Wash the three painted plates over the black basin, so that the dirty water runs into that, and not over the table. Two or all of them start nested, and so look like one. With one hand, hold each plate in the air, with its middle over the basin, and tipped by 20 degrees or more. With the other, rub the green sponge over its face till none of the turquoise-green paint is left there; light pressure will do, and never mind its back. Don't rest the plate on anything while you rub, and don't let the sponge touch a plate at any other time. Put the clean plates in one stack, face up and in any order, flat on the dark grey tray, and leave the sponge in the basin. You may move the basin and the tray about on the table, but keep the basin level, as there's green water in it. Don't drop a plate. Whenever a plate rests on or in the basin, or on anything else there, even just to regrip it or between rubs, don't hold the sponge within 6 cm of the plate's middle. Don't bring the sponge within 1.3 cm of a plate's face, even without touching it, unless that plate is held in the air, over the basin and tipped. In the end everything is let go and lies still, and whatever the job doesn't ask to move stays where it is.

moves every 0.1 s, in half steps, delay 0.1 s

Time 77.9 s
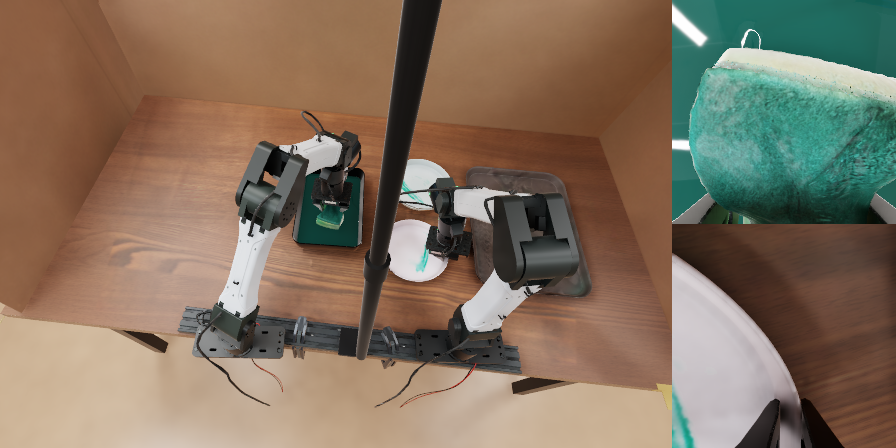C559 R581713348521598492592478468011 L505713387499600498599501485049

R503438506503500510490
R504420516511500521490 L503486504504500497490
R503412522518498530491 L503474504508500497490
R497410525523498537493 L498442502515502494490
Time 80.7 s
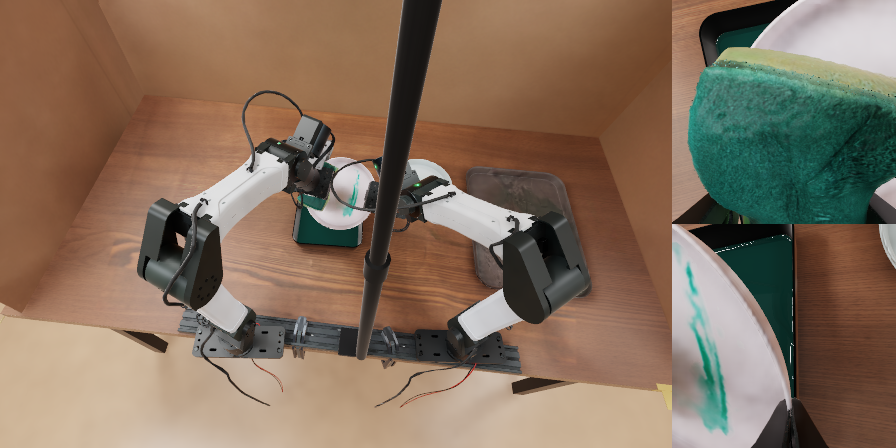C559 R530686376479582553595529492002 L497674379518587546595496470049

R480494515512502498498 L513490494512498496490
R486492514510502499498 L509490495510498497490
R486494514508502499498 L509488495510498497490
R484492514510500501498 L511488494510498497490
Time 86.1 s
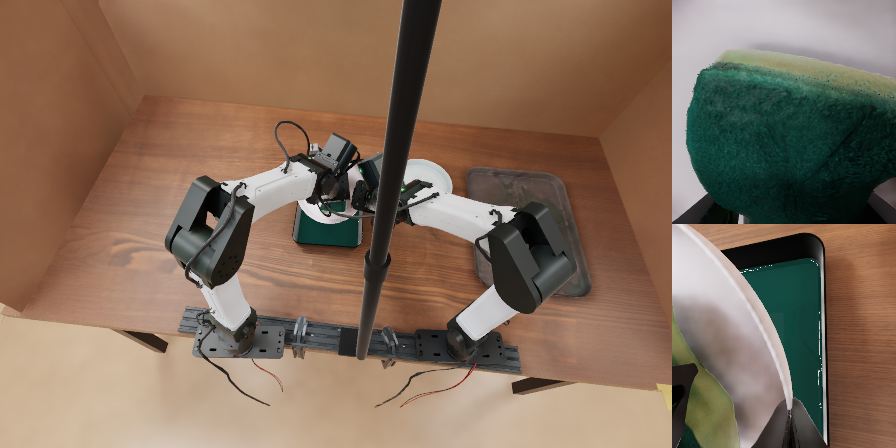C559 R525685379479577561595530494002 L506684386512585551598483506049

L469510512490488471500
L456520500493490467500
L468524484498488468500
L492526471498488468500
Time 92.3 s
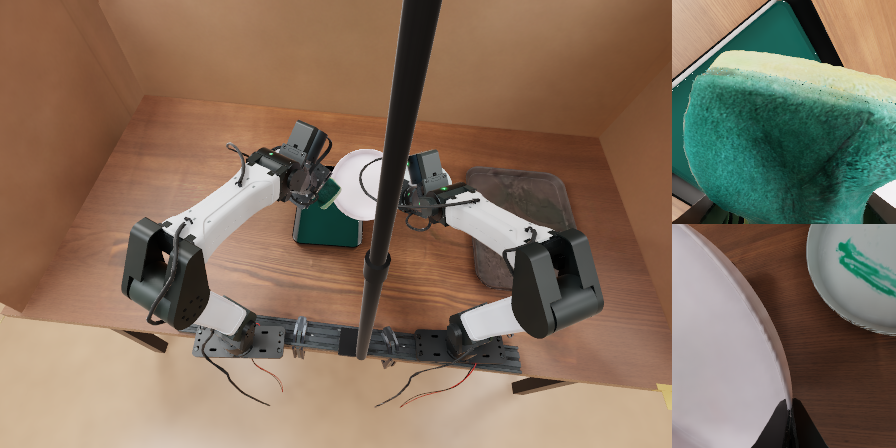C559 R550685378483579559592535480002 L495669376520583552558447562049

R558538466481492507498
R576538465481496507498
R548534469485494506498
R542532468485492508498
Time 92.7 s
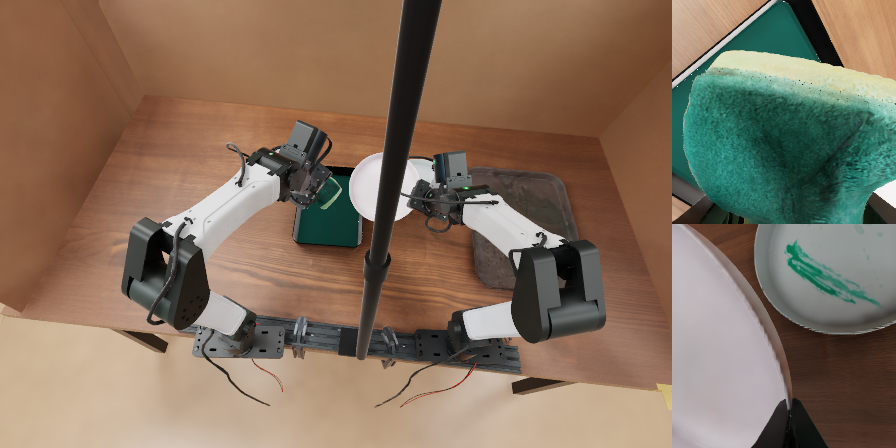C559 R561686377483581556590536475002 L495669376520583552558447562049

R552534466483492508498
R572536464481496509498
R542530470485492508498
R539528472487490510498
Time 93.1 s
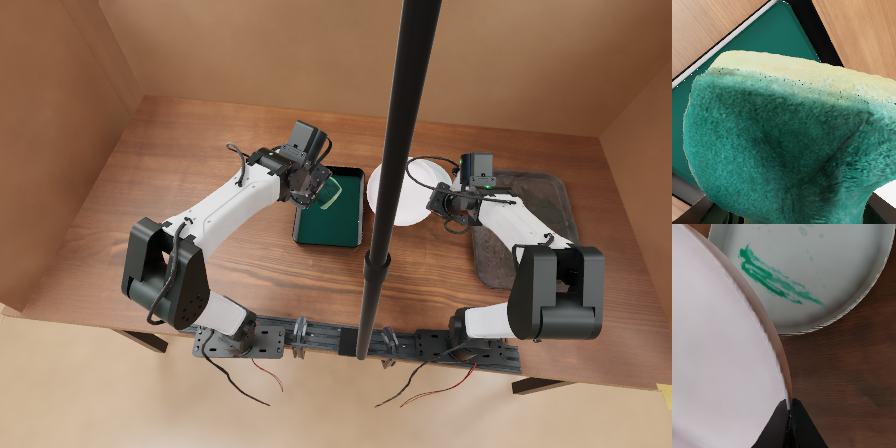C559 R573688374483584552588536470002 L495669376520583552558447562049

R547530473486492512498
R567532472484496512498
R540526480487492510498
R539516489491490511498
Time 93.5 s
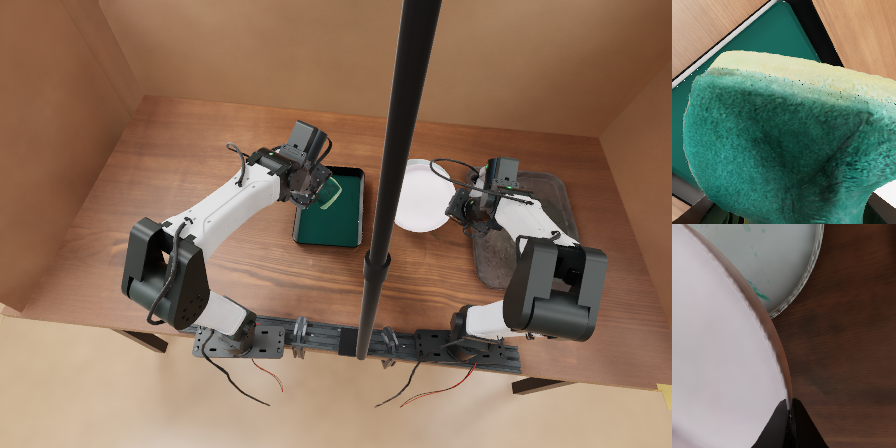C559 R584692370482587546586536464002 L495669376520583552558447562049

R548510493492492513498
R568514493490496514498
R542514494493492511498
R542514494496492513498
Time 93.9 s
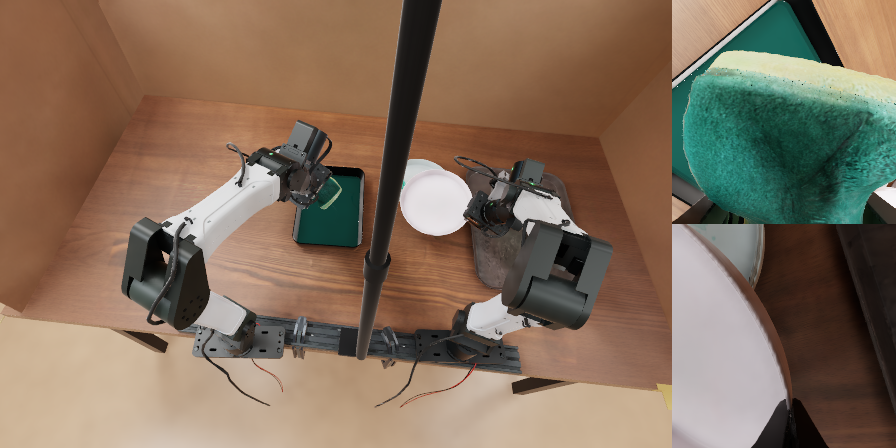C559 R595693368481589542584537459002 L495669376520583552558447562049

R549514491494494513498
R567516491490498516498
R542514496494494513498
R544514498496494513498
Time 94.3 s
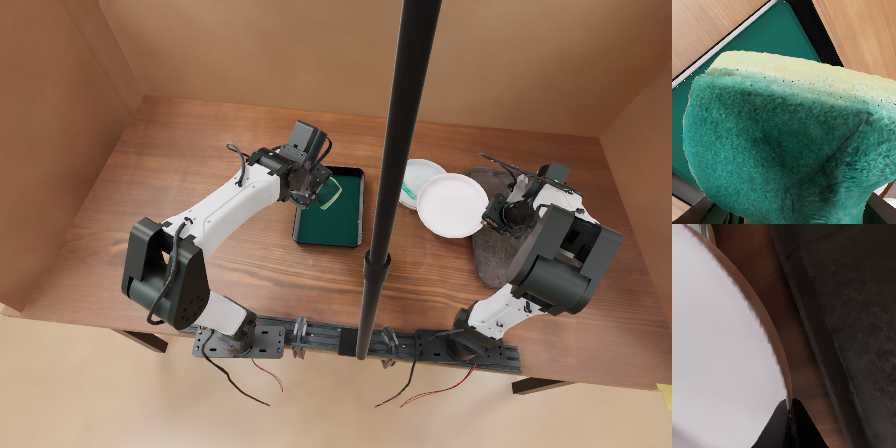C559 R606694366480590538581537455002 L495669376520583552558447562049

R550514493496494515498
R569518490494498515498
R546516494496496513498
R544516496496496513498
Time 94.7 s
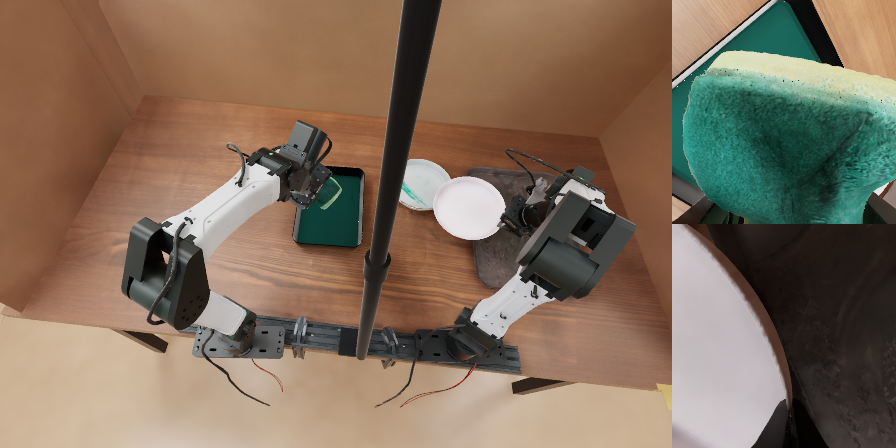C559 R617696365478591535579537451002 L495669376520583552558447562049

R551516493496498515498
R571520490494500515498
R548520493496498515498
R546520494496498515498
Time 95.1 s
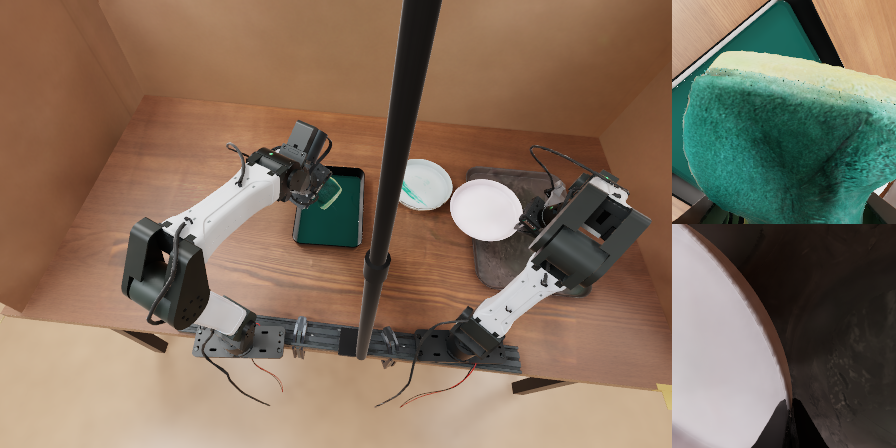C559 R628696364477592531576537447002 L495669376520583552558447562049

R551520491494498515498
R573524488494502515498
R551524491496500513498
R549528489495500511498
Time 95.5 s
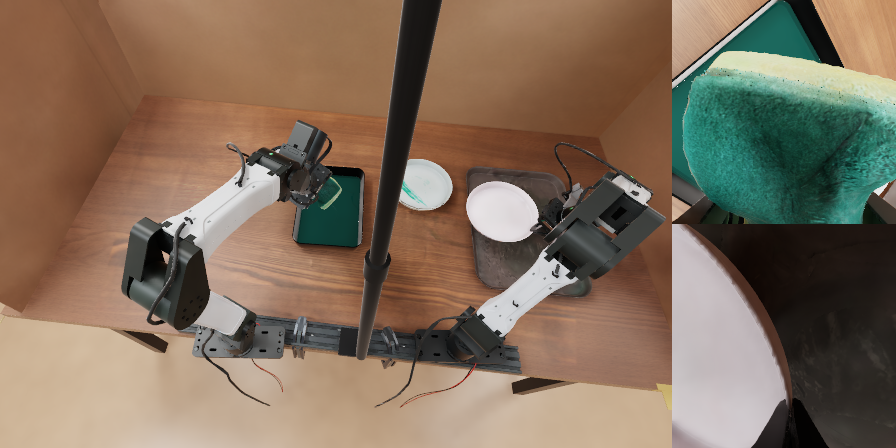C559 R639697362474592529573538444002 L495669376520583552558447562049

R553528489494500513498
R567532487494502513498
R562544483494500513498
R548548485495498511498
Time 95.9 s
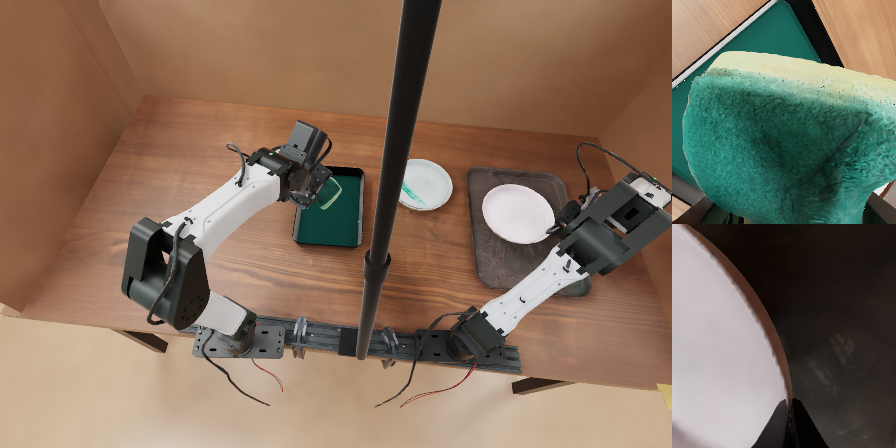C559 R650699361473593526571538440002 L495669376520583552558447562049

R535548489497496510498
R521540491499496510498
R511540490499496510498
R503540492500496512498
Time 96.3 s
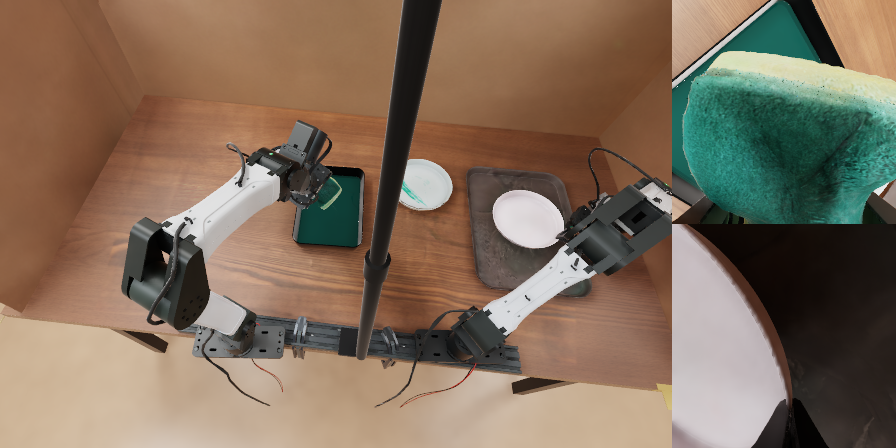C559 R656703360473593525571537440002 L495669376520583552558447562049

R499542492500498512498
R499544492500498512498
R499542492502498512498
R497542494501498510498
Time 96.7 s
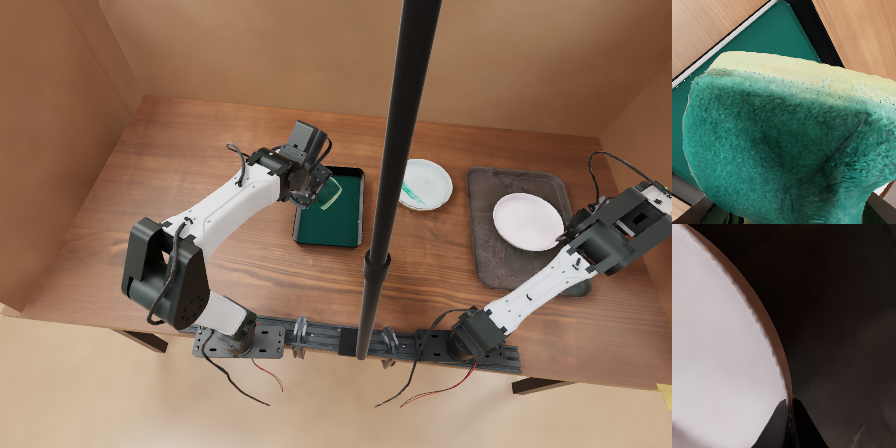C559 R656706360472593524571537440002 L495669376520583552558447562049

R495542495501498510498
R491538495502498512498
R487536492500498512498
R487534492500498512498
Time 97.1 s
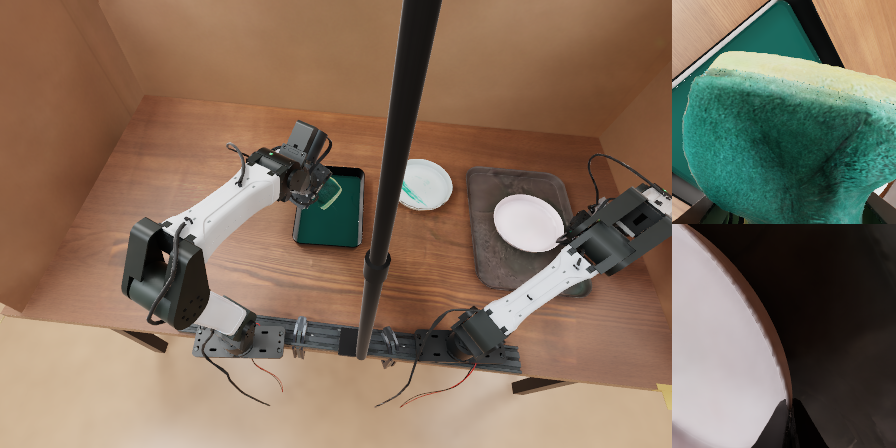C559 R658708360473593525572537441002 L495669376520583552558447562049

R487532492500498512498
R485532492500498512498
R485532492500498512498
R487526492500498512498
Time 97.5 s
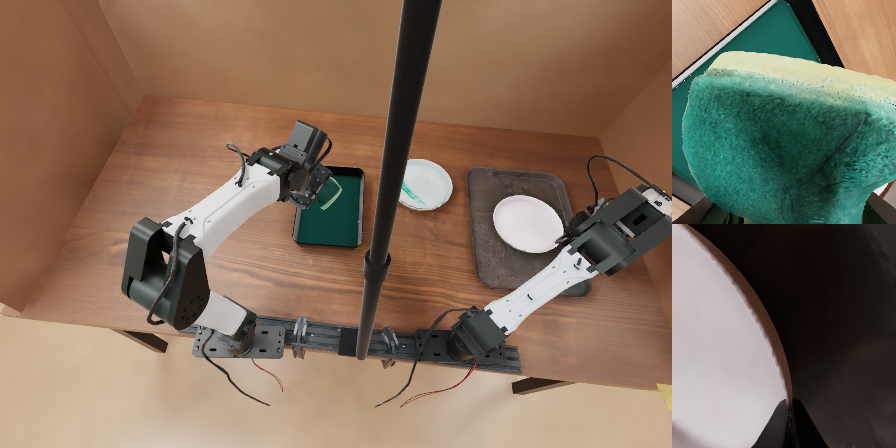C559 R658709360472593524571537441002 L495669376520583552558447562049

R487518496501500510498
R490508499503500506498
R490504499
R492502499
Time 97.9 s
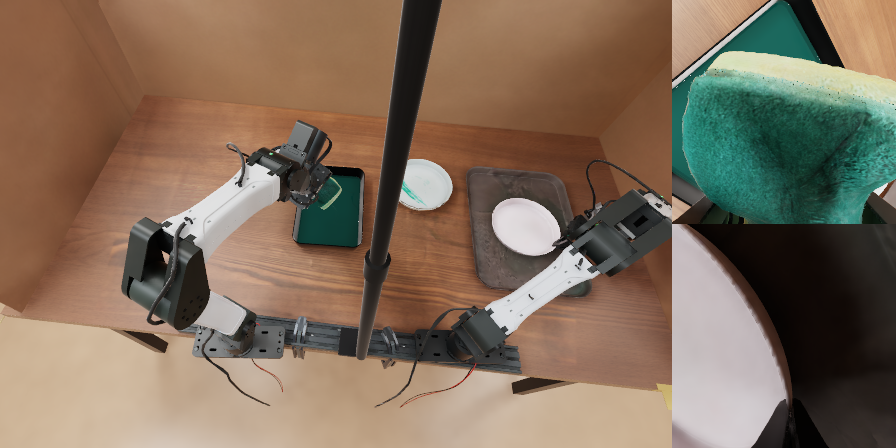C559 R657711359469592525570540441002 L495669376520583552558447562049

R496502499
hold
hold
hold
R498500498498500500523
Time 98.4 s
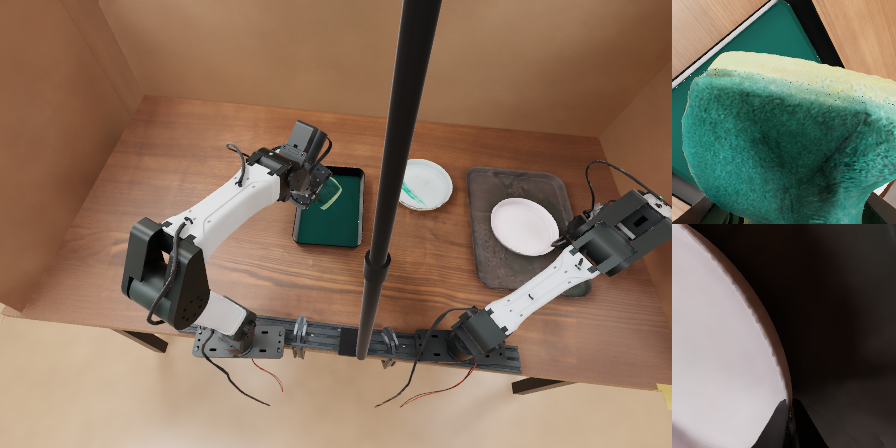C559 R656711359468591525570541441002 L495669376520583552558447562049

R500500498498500500523
R500500500498500500515
hold
hold
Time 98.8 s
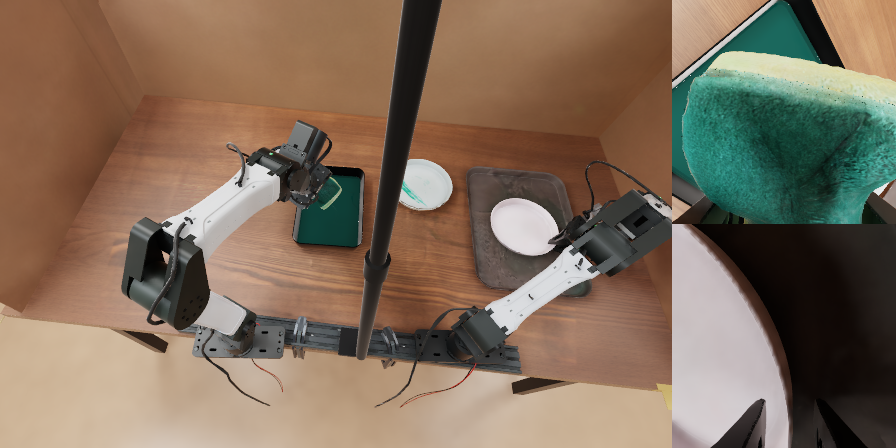C559 R656712359467591525570541441024 L495669376520583552558447562049

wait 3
R504498499
R506498501
R506496501
R506496503
R506496503
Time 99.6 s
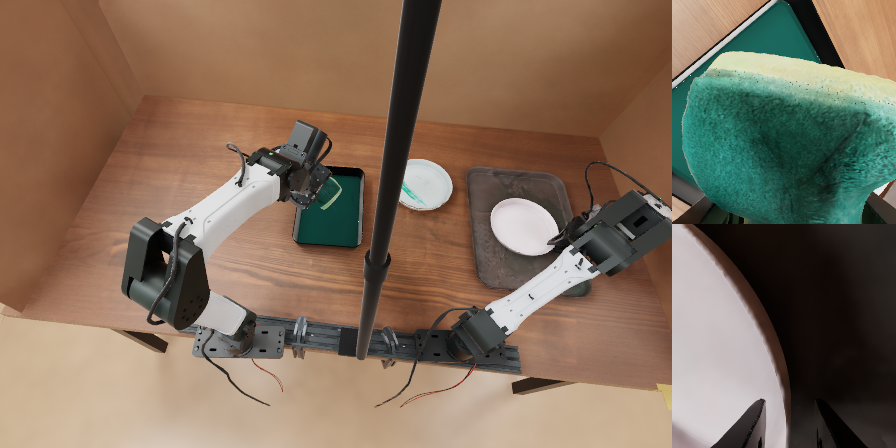C559 R656712359467591524570541441024 L495669376520583552558447562049

R504496501
hold
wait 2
R502488500
R504478499
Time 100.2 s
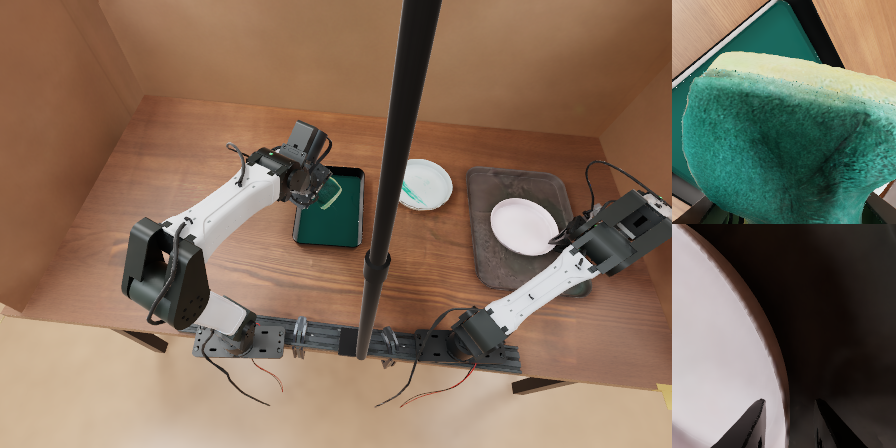C559 R656711359467591524570541441024 L495669376520583552558447562049

R497456505499498496526
R489440510499496492526
R471434520498494486512
R455424541497490476500
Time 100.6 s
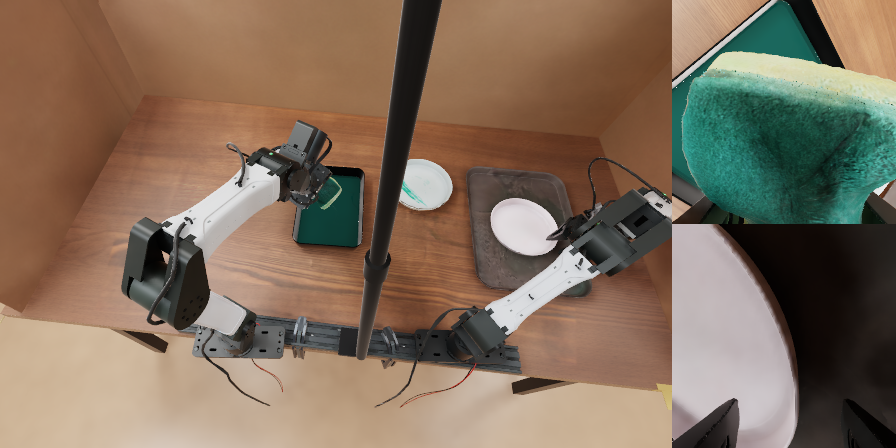C559 R655708358466592521570539440050 L495669376520583552558447562049

R448426544497490476500
R435448539493490479500
R430470534491494481500
R428480530487494482500
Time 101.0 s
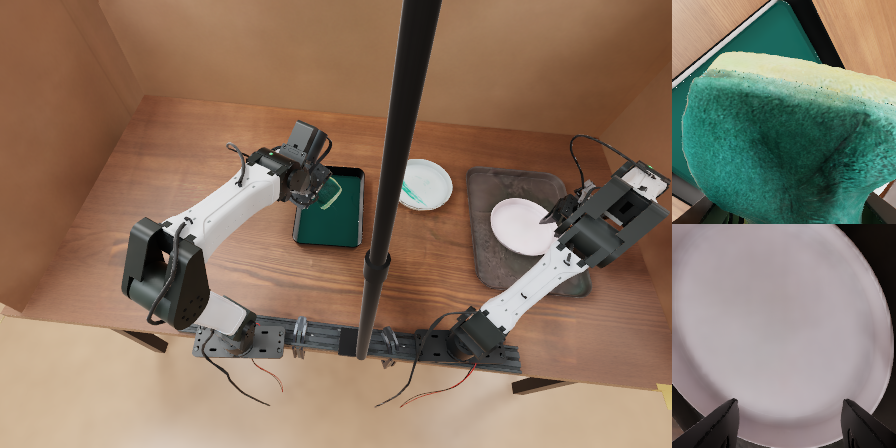C559 R646700367476596517578530445050 L495669376520583552558447562049

R424482533489494479500
R426482537491494477500
R428486532489494479500
R426488533489494477500
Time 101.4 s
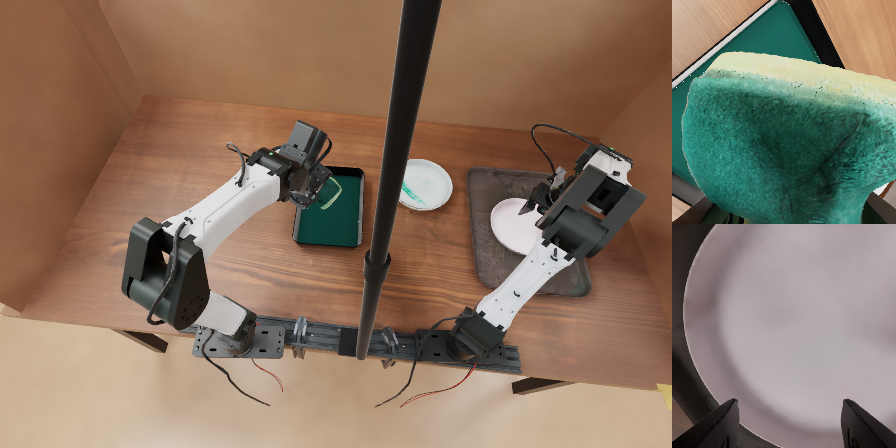C559 R634699375483598510584519450050 L495669376520583552558447562049

R428492532491494477500
R429490530491496477500
R430488532490496475500
R432488534492496475500
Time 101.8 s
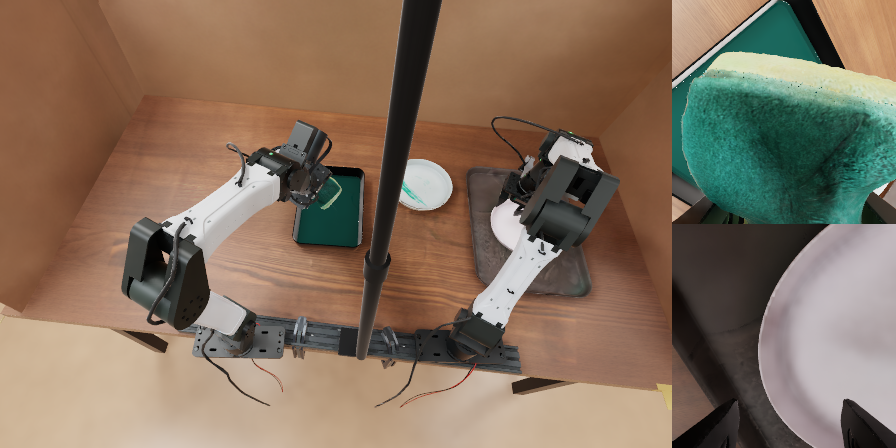C559 R621700382492600502589508455050 L495669376520583552558447562049

R434488535492496475500
R439488539492496475500
R440490547494496475500
R440502545491496477500
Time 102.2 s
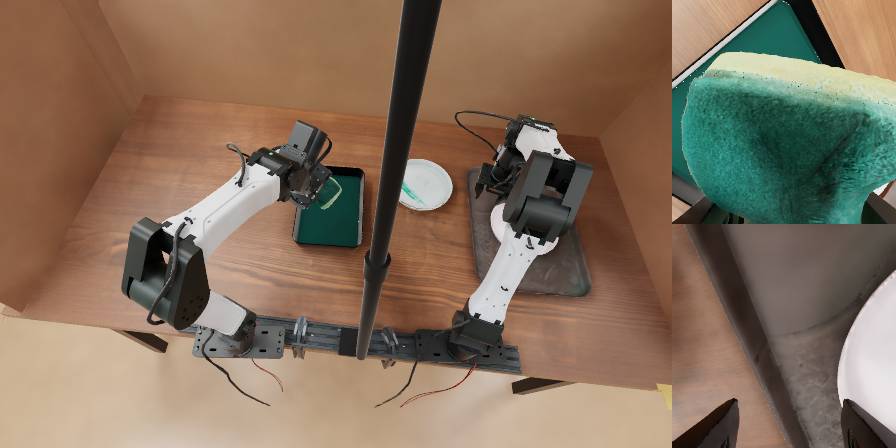C559 R609698389504600499592496460050 L495669376520583552558447562049

R444508536489496477500
R456508530491498479500
R465502527496498482500
R475500522498500484500
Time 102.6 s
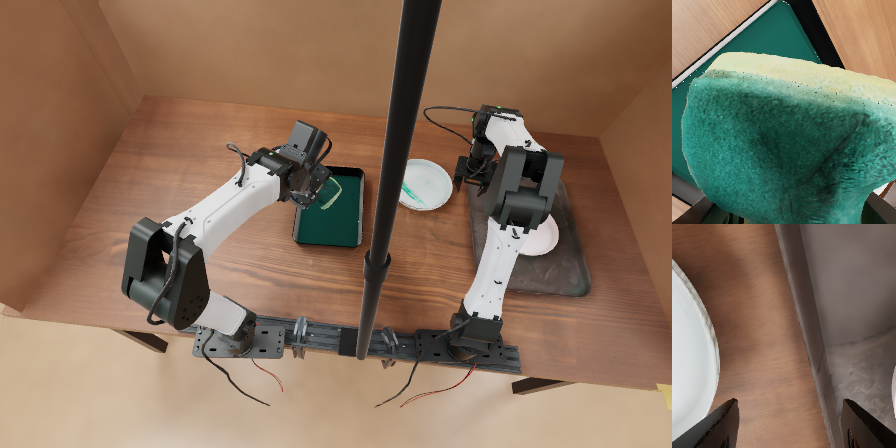C559 R599700395512599494593487465050 L495669376520583552558447562049

R478500519498500486500
R484500512498500488500
R486502512499498490500
R485502510497498492500
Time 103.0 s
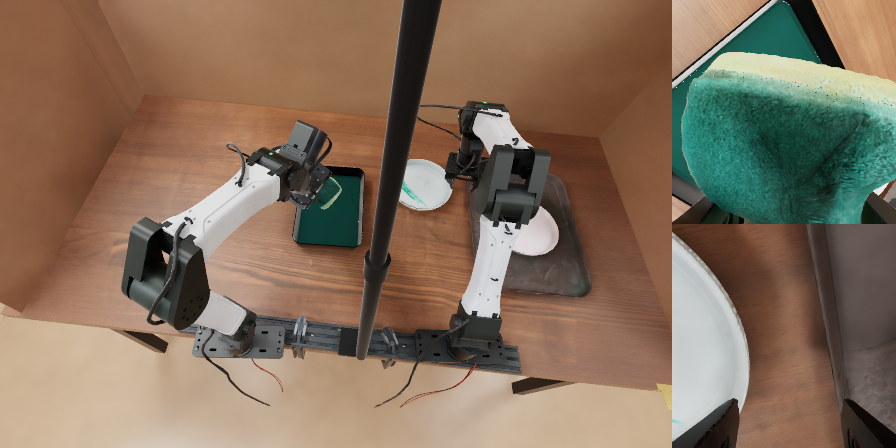C559 R596700398516598493592482465050 L495669376520583552558447562049

R485500510497498492500
R483502510497498492500
R483502510499498492500
R487502508499498492500
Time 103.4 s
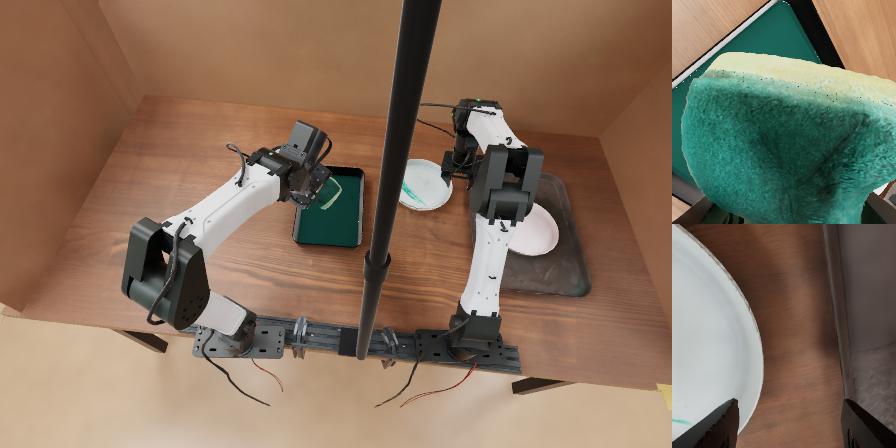C559 R594700399518598491592480467050 L495669376520583552558447562049

R492502503499500494500
hold
hold
hold
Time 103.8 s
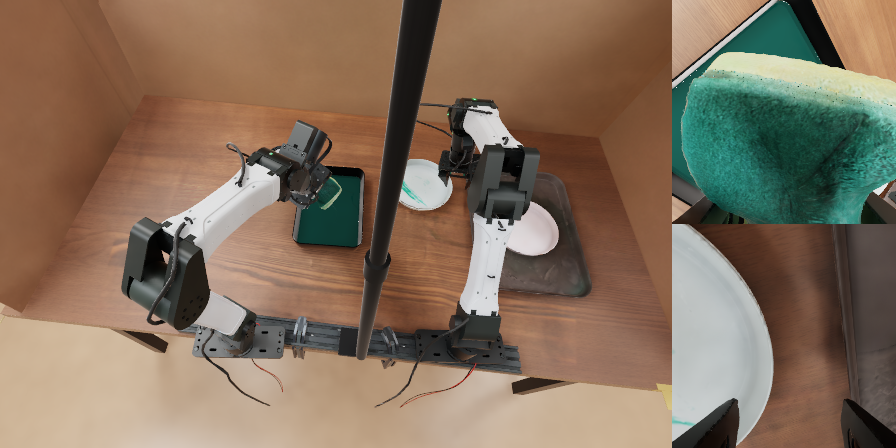C559 R594700399519598491592479467050 L495669376520583552558447562049

R499514508
R500526514
R500540512
R499542510
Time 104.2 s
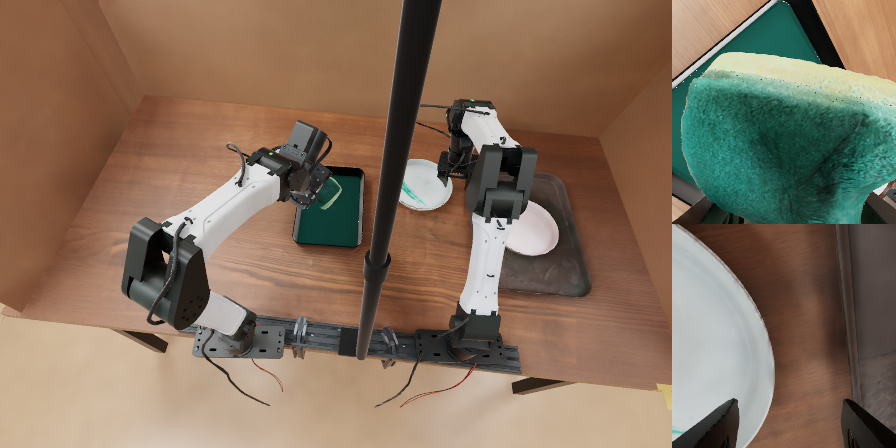C559 R594703401520597490592478467050 L495669376520583552558447562049

R499536506
R498534498
R499528492
R498530486
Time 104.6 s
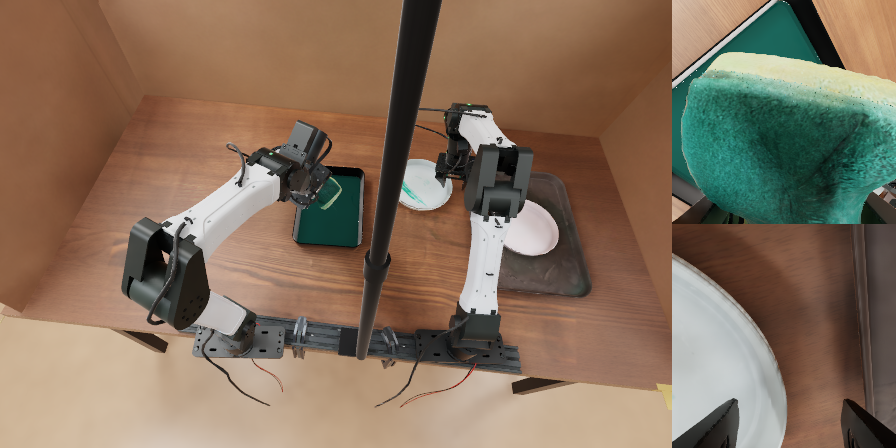C559 R594706403520598493592478466050 L495669376520583552558447562049

R498532484
R498536484494498499500
R498536484494498499500
R498536484494498499500
